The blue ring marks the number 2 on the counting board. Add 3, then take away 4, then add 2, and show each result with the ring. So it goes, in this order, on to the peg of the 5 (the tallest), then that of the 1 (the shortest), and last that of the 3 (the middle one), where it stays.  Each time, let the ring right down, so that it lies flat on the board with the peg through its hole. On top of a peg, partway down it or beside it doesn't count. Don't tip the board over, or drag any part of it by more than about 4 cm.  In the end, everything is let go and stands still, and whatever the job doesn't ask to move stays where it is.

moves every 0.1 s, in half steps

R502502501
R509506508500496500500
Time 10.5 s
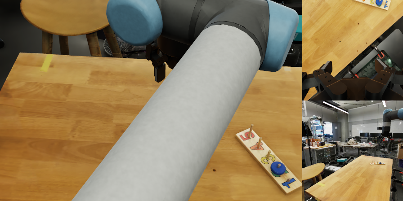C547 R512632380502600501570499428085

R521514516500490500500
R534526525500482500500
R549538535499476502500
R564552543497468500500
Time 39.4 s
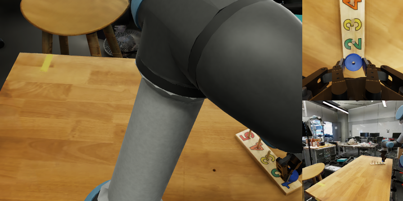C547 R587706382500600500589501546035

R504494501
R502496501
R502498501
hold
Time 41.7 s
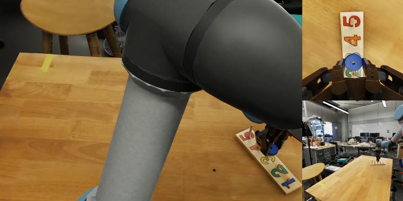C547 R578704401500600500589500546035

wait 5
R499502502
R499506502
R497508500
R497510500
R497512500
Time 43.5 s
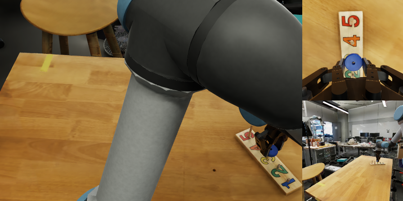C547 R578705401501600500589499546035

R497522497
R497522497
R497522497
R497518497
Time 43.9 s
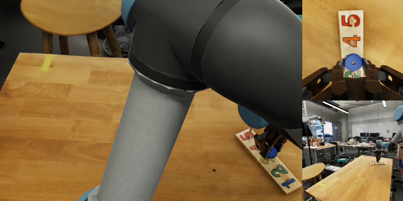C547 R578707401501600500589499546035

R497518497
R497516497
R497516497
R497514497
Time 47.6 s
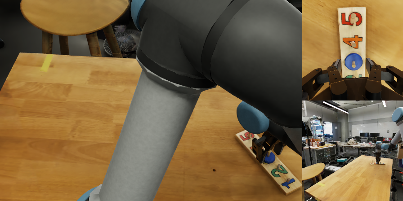C547 R578711401500600500589500546056

R500410500500500500536
R502390501500500500522
R502378501500500500507
R502392501
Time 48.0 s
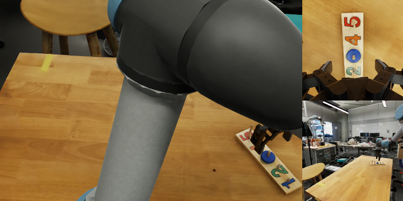C547 R578699401500600500589500546085

R502408501
R502436501
R502458501
R502476501
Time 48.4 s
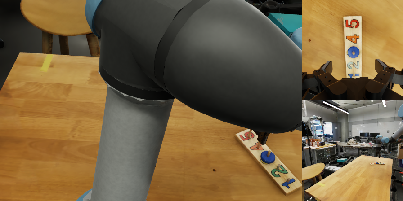C547 R578691400500600500589501546085

R503486503
R503492503
hold
hold
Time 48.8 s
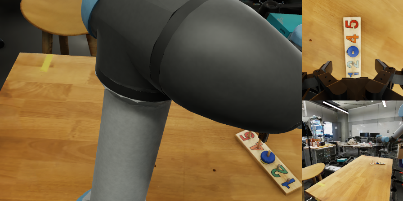C547 R578689401500600500589500546085

hold
R500504500
R500504500
R498504499
R498504499
R498504499
R498504499
R498504499
R498504499
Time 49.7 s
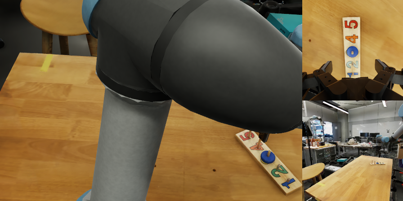C547 R578689401500600500589500546085

hold
hold
hold
hold
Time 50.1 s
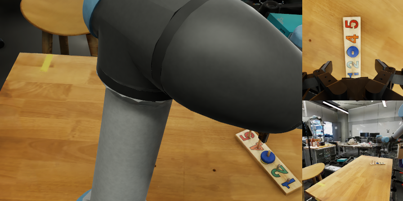C547 R578690401500600500589500546085

hold
hold
hold
hold
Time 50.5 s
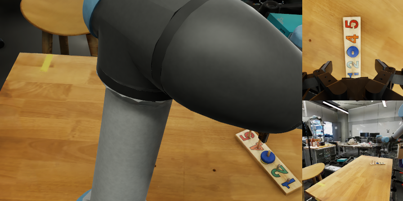C547 R578690401500600500589500546085

hold
hold
hold
hold
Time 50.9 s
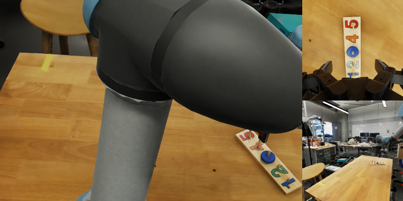C547 R578690401500600500589500546085

hold
hold
hold
hold
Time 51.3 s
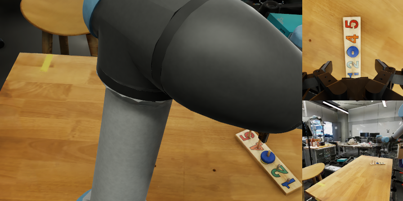C547 R578690401500600500589500546085

done
